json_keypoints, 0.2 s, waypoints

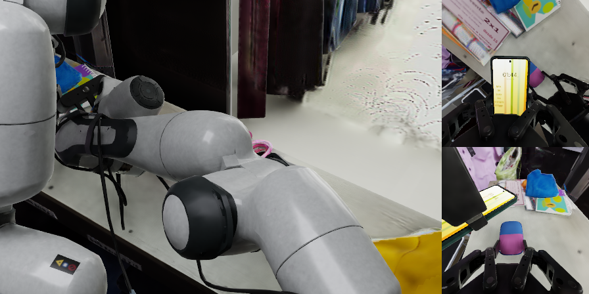R 525 533 39, 20 68 -71, 96 -29 -1, 56. L 467 593 106, 1 -1 -100, 47 -88 1, 81. Camera -291 -157 898, 70 29 -65, 38 -92 0
{"right": {"points": [501.7, 451.7, 124.2, 488.9, 543.9, 39.4, 562.0, 521.9, 38.9]}, "left": {"points": [465.9, 594.9, 226.3, 490.4, 549.0, 107.0, 442.8, 637.8, 105.7]}}

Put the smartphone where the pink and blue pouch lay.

{"right": {"points": [504.1, 446.7, 102.6, 510.5, 532.4, 16.8, 545.4, 521.7, 16.6]}, "left": {"points": [467.7, 597.7, 222.5, 481.2, 570.6, 102.5, 453.1, 624.3, 102.5]}}
